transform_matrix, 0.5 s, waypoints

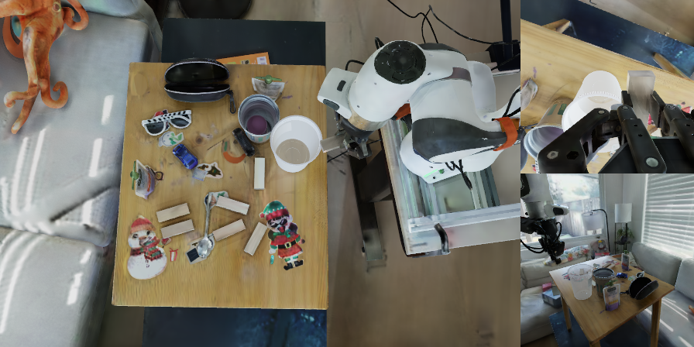R 314 36 206, 9 4 -100, -19 98 2, 24. Camera 528 294 1235, -3 -20 -98, -99 14 0
matrix: -0.978 -0.191 0.087 0.314 -0.188 0.981 0.040 0.036 -0.093 0.023 -0.995 0.206; gripper: 0.024

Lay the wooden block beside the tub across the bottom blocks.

matrix: -0.883 0.467 0.039 0.483 0.465 0.884 -0.043 0.110 -0.055 -0.020 -0.998 0.152; gripper: 0.000
